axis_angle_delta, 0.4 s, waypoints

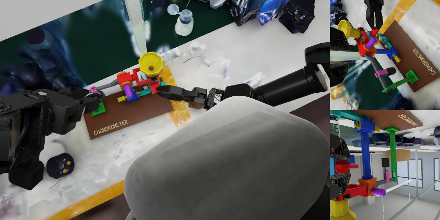R 358 -22 140, 51 86 9, -1 -10 99, 25. L 340 156 363, 38 -32 -87, 64 77 0, 21. Camera 145 34 873, 19 -7 -98, -34 -94 0

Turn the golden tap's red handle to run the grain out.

right position: 0.4 0.6 0.1; rotation: -0.55 -0.69 -0.47 0.3; gripper: 2.4
left position: 0.0 0.0 0.0; rotation: 1.00 -0.02 0.01 0.1; gripper: 2.1
